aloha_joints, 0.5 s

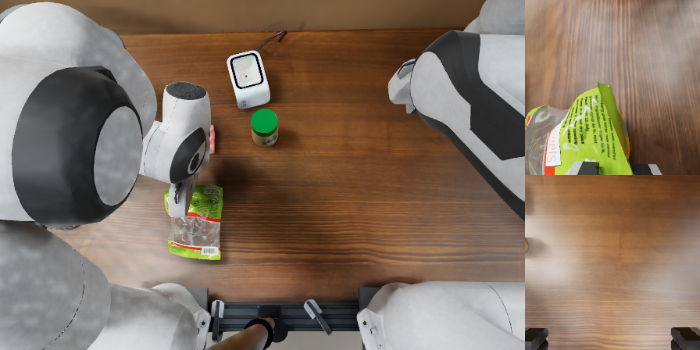R joints -1 -37 -1 -158 1 120 44, 335 -257 338, 0 2 -100, -2 -100 -2, 78. L joints -12 11 2 -161 8 147 -56, 269 212 75, -39 15 -91, 91 -8 -40, 20. Camera 26 26 902, 32 2 -95, 0 -100 -2
[-0.212, 0.190, 0.043, -2.808, 0.146, 2.570, -0.978, 0.25, -0.018, -0.650, -0.013, -2.752, 0.015, 2.103, 0.769, 1.00]

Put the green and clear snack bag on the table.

[-0.234, 0.256, 0.052, -2.762, 0.177, 2.588, -1.019, 0.09, -0.018, -0.650, -0.013, -2.752, 0.015, 2.103, 0.769, 1.00]
